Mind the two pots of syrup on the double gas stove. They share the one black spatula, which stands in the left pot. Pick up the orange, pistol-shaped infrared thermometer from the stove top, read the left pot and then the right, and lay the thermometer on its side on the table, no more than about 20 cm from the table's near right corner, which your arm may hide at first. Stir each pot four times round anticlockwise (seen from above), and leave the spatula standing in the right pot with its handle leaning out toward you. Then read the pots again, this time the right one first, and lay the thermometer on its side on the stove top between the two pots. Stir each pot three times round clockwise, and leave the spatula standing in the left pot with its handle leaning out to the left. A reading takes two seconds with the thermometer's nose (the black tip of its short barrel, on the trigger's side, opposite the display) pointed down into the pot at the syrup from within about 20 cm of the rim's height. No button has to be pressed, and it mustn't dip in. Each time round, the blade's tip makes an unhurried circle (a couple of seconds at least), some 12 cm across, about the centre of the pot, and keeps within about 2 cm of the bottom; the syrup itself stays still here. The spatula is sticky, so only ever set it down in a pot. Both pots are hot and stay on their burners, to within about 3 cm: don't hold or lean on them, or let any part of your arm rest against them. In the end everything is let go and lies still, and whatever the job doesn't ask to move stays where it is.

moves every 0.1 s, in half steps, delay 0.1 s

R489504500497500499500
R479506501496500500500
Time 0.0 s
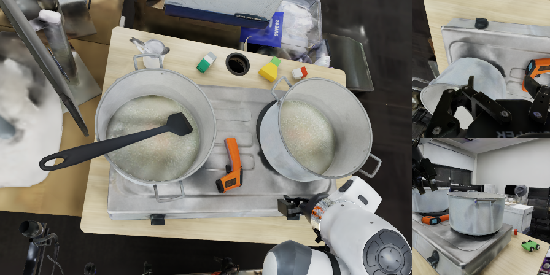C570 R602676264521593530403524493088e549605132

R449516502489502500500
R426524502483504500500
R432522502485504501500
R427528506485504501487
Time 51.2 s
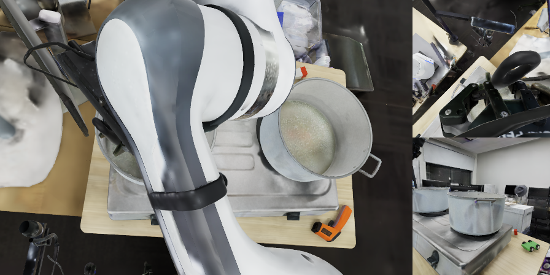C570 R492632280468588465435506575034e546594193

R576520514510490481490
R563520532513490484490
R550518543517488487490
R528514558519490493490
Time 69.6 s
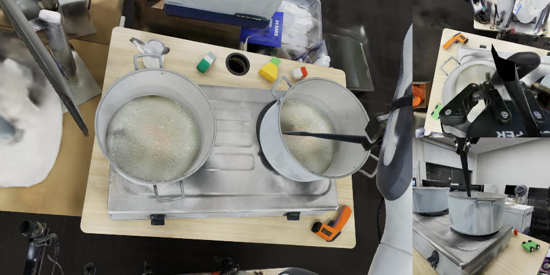C570 R620635286499594465401494487034e570603213

R487498482491500505490
R489498487493500505490
R490500491495500504490
R493500494
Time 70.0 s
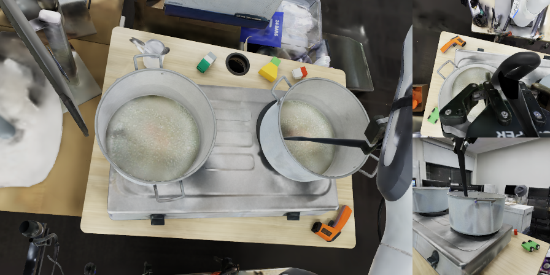C570 R619634284497593463401492487034e570603213

R494500496
R494502496
R494502496
R495502498
R496502501
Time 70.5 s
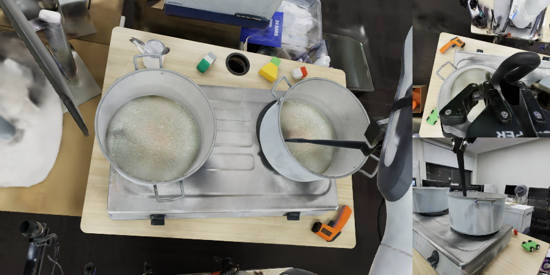C570 R618634283497592462401491487034e570603213

R497502503
R498502505
R500502504
R501502504
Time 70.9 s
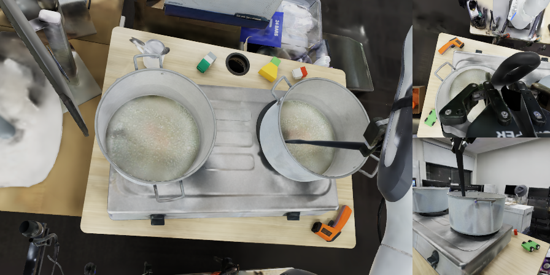C570 R618634283496592461401490486034e570603213

R501500504
R501500504
hold
hold
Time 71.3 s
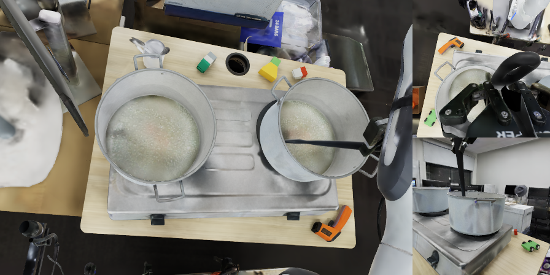C570 R618635283496592461401490487034e570603213

hold
hold
hold
hold
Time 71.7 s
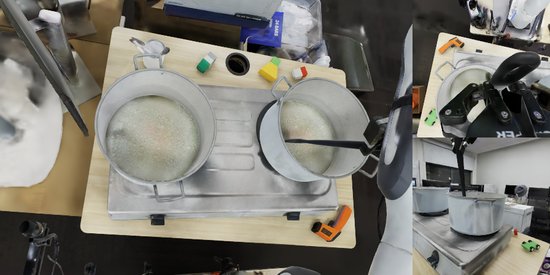C570 R618634283496592461401490487034e570603213

hold
R504494481495500498490
R509490462488498496490
R525486452486496490490
R538484449486494486490
R552488461492492484490
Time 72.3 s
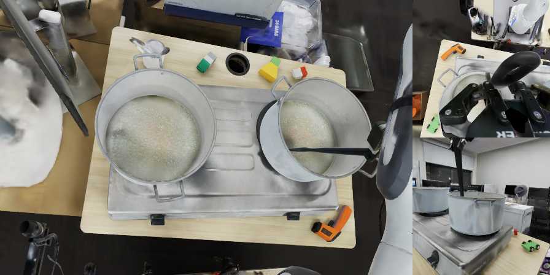C570 R620633279499590456401493488034e570603213

R560490471496492482490
R564498493502492482490
R569504512508492482490
R562512534513490484490
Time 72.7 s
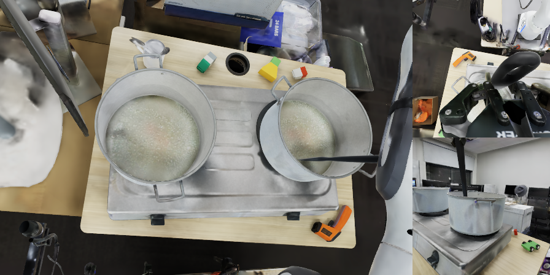C570 R628631277507588454401501488034e571603213

R557518549517490487490
R539522562519490493490
R524524570520490497490
R502522572522492502490
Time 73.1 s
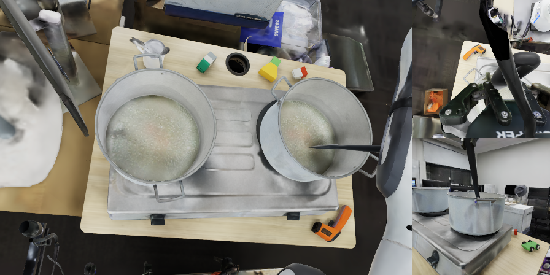C570 R635633283514591460401508485034e571604214

R479520574522492509490
R458516563520494514490
R443512554517496517490
R435506533511496517490
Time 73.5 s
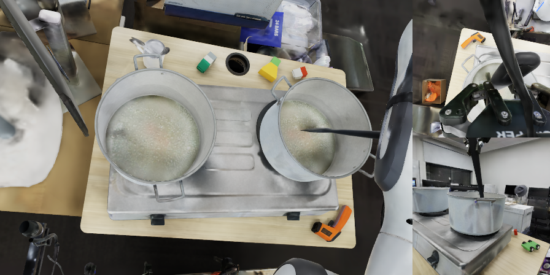C570 R632636291511594467402505483034e572605216

R430502514507496519490
R435496486498498518490
R437492464492498518490
R451484444489498515490
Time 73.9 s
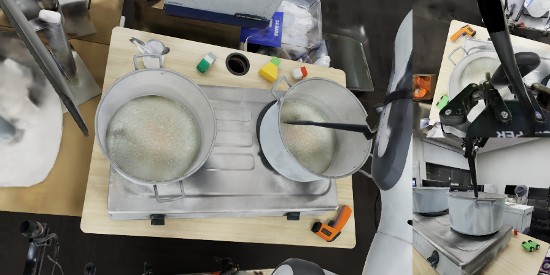C570 R623637293503595468402497482034e571605216

R464482432487496511490
R486480428485494506490
R503482424483494500490
R529486429485492493490
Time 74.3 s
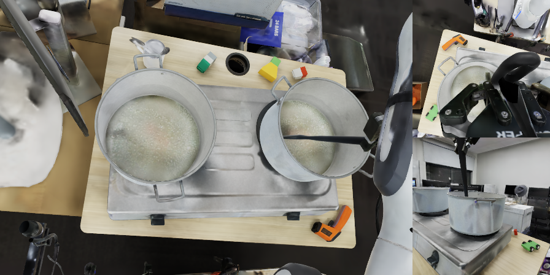C570 R619634285499592461402492482034e571604214

R546488436485492489490
R560494450491492486490
R566496464494492485490
R568502487501492485490
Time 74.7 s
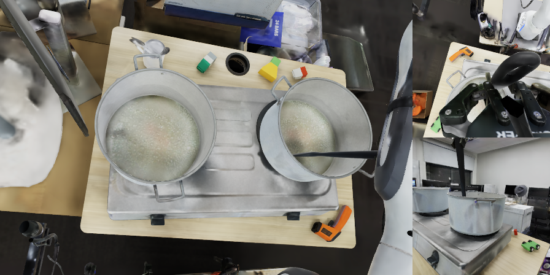C570 R626632278506589455402497482034e570603213

R570506510508492482490
R562512534513492484490
R553518550517490487490
R535522564518490491490
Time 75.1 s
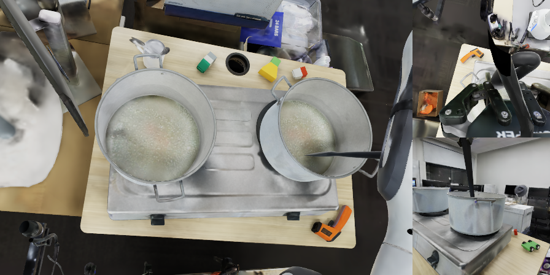C570 R634632279513589457402505481034e571603213

R521524571520492497490
R497522572520492503490
R477520575522494509490
R456516564519494512490
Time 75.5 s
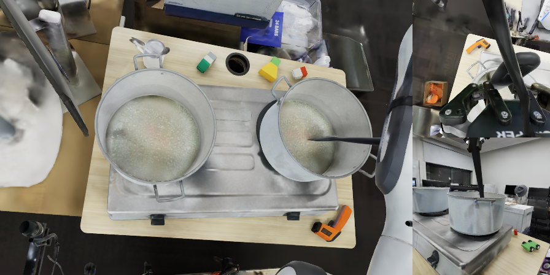C570 R636635287515592464403508478034e572604215

R443512554516496515490
R435508531511496517490
R430504514507496519490
R434498484499498520490
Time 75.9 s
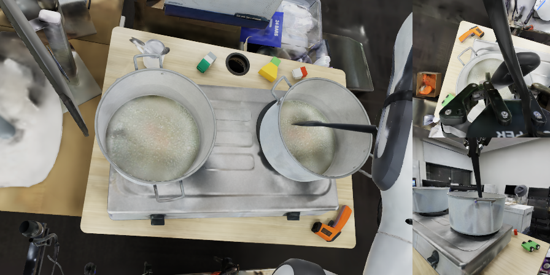C570 R629637294509595470403502476034e572605216

R436492462492498518490
R452484441488498513490
R464482432486496509490
R486482428485494506490
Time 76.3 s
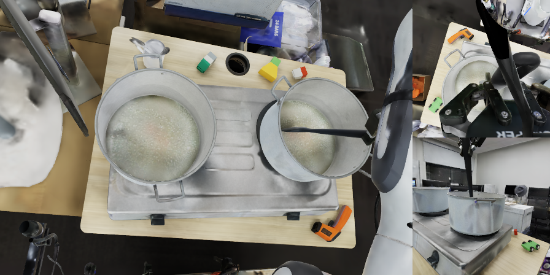C570 R622636289503594465403494477034e571604215

R505482423483492500490
R531486429485492493490
R548488435485492489490
R561492451491492486490
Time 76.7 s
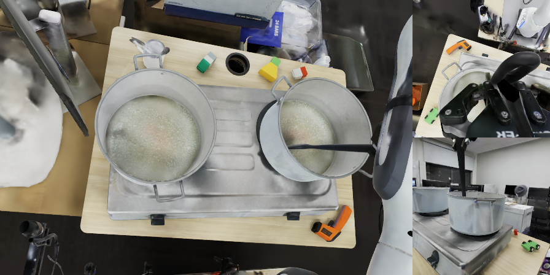C570 R623633281504591458403493476034e570603213

R566496466494492483490
R567502490502492482490
R569506512508492482490
R560512535514490486490
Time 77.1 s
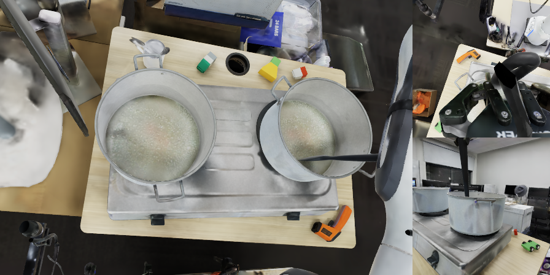C570 R632631277512588455403501476034e570603213

R553516549517490487490
R534520562519490493490
R520522569520490497490
R498524569522494502490
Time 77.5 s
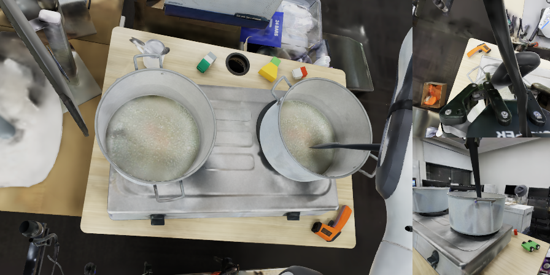C570 R638633284518590461404508474034e571603213

R481522569524496508490
R472522549525500510490
R468522529526504512490
R472526500526512512490
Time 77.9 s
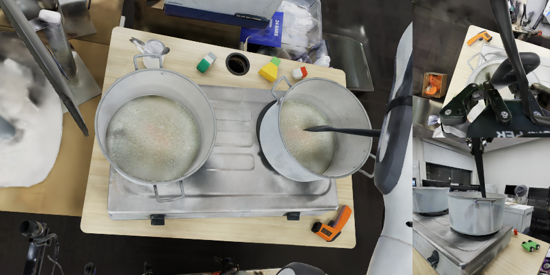C570 R636636292516594470404507473034e571604213

R475530473528518511490
R475534450529522508490
R470538437531524508490
R459544430533526507490
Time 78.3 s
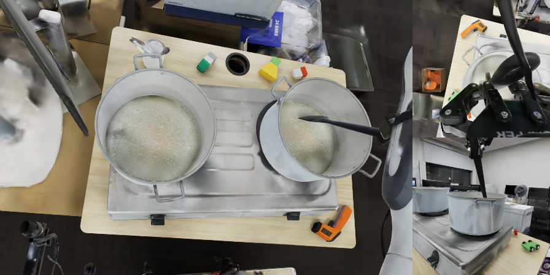C570 R634639291509597479402505483034e569600207

R449550427535528508490
R440558426537530507490
R436564426536532506490
R427570427538532505490
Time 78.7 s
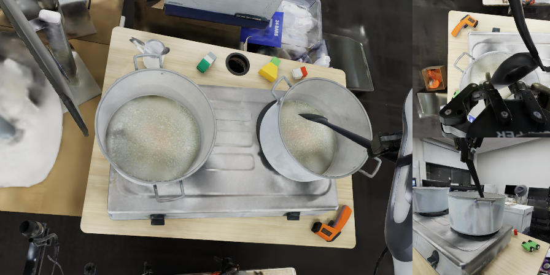C570 R629644284504600491400504497034e561594191

R423574431539532502490
R423576437541530502490
R428576444540528500490
R445560457532520501490
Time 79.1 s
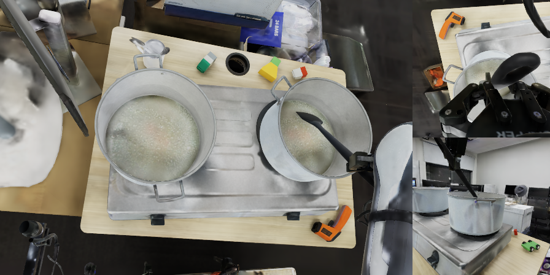C570 R621653277503600505401503513034e551592175

R459558464530514499490
R469554475529510498490
R477554483527508498490
R484542485523506498490
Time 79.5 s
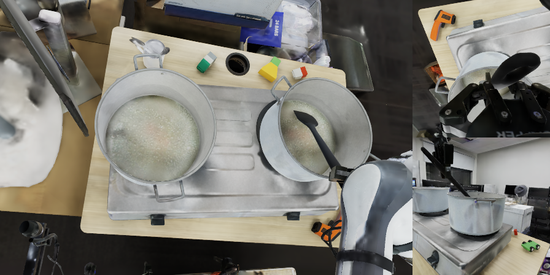C570 R615660273505599515402502520034e544593163

R489534487521504499490
R492528490519504499490
R493528492519504499490
R495526491519502499490
